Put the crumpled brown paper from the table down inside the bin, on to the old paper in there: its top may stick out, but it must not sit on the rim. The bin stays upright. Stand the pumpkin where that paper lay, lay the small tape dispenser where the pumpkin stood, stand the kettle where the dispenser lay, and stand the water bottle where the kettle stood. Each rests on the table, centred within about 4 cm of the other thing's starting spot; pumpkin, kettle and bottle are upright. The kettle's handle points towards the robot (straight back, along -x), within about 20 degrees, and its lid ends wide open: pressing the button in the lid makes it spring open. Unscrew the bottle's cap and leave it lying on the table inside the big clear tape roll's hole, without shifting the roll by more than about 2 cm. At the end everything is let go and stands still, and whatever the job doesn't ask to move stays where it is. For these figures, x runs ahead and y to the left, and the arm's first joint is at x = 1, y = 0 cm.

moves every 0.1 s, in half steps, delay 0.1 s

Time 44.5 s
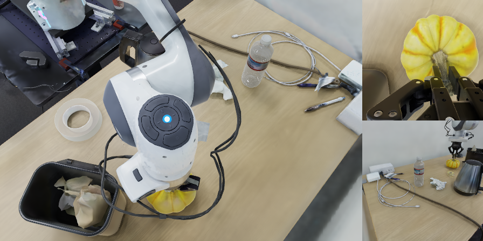C563 R491663287498600501597502477018e435556384

R517512483501494496490
R515512484500494498490
R511508486
R506504491
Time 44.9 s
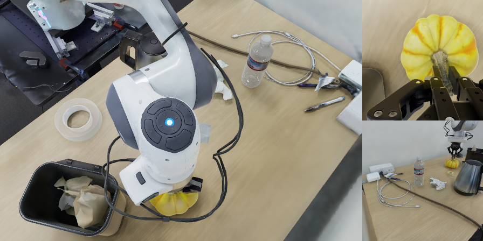C563 R492664285499600500598501479018e436558383

R502504498
R500504502
R499504504
R499504504
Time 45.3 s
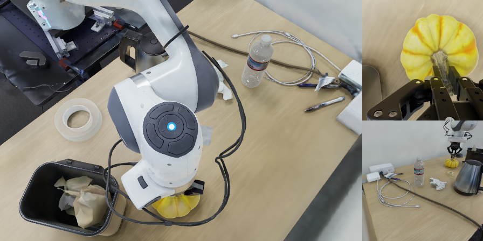C563 R493664284499600501598501480018e436560382

R499504504
R499504504
R499504504
R499504504
R499504504
R499504504
R499504504500500500535
R499504504500500500535
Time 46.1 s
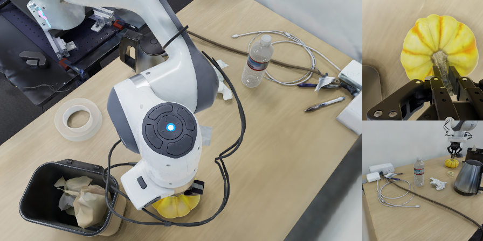C563 R493664284499600501598501480018e436560382

R499504504500500500535
R496500501500500500523
R492494497498502500510
R491492494
